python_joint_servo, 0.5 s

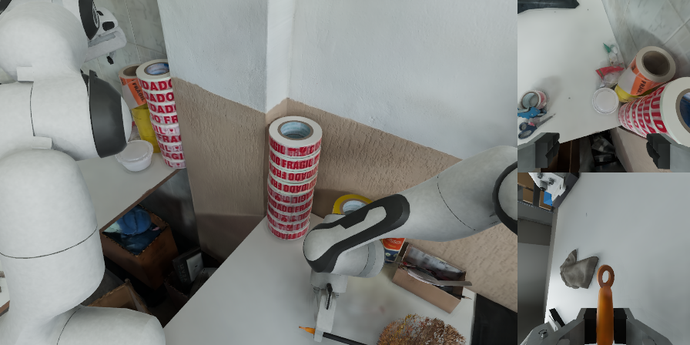R joints -16 37 45 -137 0 122 -13, 244 -55 61, -75 2 -66, 66 3 -75, 13. L joints 12 20 22 -80 -8 118 23, 626 670 480, 28 18 -94, 81 -57 13, 78. Camera -126 -6 873, 73 19 -66, 26 -97 0
right.servo_j([-0.278, 0.638, 0.788, -2.393, 0.002, 2.128, -0.232])
right.gripper.move(0.013)
left.servo_j([0.208, 0.351, 0.389, -1.391, -0.132, 2.054, 0.398])
left.gripper.move(0.078)

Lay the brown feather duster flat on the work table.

right.servo_j([-0.315, 0.689, 0.809, -2.381, 0.034, 2.151, -0.286])
right.gripper.move(0.000)
